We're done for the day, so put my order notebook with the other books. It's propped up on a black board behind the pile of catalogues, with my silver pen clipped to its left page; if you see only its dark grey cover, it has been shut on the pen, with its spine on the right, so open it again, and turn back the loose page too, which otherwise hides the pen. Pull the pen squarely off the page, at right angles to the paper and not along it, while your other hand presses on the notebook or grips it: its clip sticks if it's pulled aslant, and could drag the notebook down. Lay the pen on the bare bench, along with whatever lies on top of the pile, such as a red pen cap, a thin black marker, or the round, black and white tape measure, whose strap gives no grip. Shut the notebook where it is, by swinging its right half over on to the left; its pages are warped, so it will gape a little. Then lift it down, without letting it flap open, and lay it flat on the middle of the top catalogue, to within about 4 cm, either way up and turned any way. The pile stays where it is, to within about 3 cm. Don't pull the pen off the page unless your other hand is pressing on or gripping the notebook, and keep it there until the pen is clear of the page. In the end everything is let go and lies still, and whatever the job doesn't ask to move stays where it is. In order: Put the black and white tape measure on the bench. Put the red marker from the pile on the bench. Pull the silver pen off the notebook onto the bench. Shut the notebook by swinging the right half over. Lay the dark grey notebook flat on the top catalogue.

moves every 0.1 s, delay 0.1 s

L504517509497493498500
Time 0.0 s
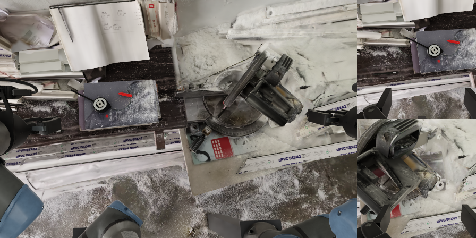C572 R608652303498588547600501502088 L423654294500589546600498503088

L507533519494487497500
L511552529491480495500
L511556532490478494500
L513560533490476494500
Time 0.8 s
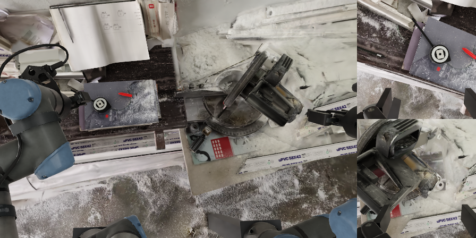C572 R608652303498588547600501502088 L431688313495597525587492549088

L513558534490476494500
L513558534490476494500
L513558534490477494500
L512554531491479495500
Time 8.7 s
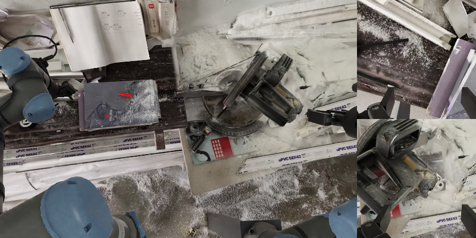C572 R608652303498588547600501502088 L404726330501600500587499549082

L568499518500470499500
L568499518500470499500
L568499518500470499500
L568500518500469500500
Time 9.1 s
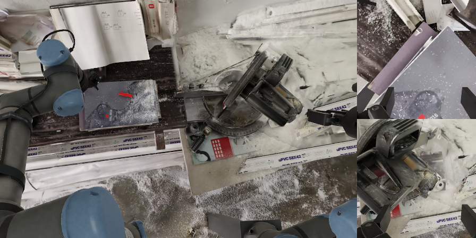C572 R608652303498588547600501502088 L432726338501600501559499581082

L568500519500469500500
L563500517500472500500
L557500515500475500500
L534500508500485500500
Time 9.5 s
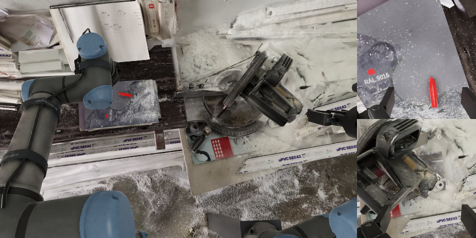C572 R608652303498588547600501502088 L455726345501600501526498597082

L514500504500494500500
hold
hold
hold
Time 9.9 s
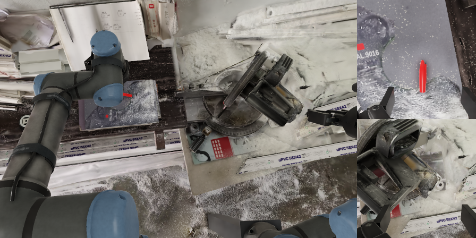C572 R608652303498588547600501502088 L461726347501600501517498599082

hold
L499509499500500500460
L499518498500500500460
L499526497500500500460
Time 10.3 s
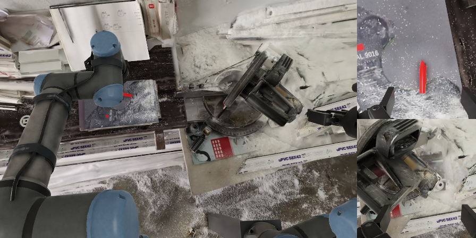C572 R608652303498588547600501502088 L461727347501600502517498599074

L500526498500500500465
L500521499499500500482
L500517499499500500488
L500509499
